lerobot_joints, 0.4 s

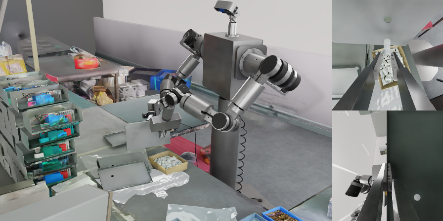R joints 126 -76 5 75 66 23 -112, 441 -43 235, 53 85 3, -3 5 -100, 2. L joints -123 -99 149 -79 -41 76 27, 394 36 176, -3 -53 -85, -100 0 4, 15. Camera 951 1612 924, -32 -88 -34, -94 35 0
{"right_j1.pos": 126.1, "right_j2.pos": -76.2, "right_j3.pos": 5.3, "right_j4.pos": 75.4, "right_j5.pos": 66.0, "right_j6.pos": 23.2, "right_j7.pos": -111.7, "right_grip.pos": 2, "left_j1.pos": -123.4, "left_j2.pos": -99.4, "left_j3.pos": 148.8, "left_j4.pos": -79.4, "left_j5.pos": -40.7, "left_j6.pos": 76.4, "left_j7.pos": 26.8, "left_grip.pos": 19}

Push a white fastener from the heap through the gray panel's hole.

{"right_j1.pos": 126.1, "right_j2.pos": -76.2, "right_j3.pos": 5.4, "right_j4.pos": 75.5, "right_j5.pos": 65.9, "right_j6.pos": 23.3, "right_j7.pos": -111.8, "right_grip.pos": 0, "left_j1.pos": -126.0, "left_j2.pos": -99.8, "left_j3.pos": 148.4, "left_j4.pos": -78.3, "left_j5.pos": -44.6, "left_j6.pos": 76.6, "left_j7.pos": 30.3, "left_grip.pos": 0}
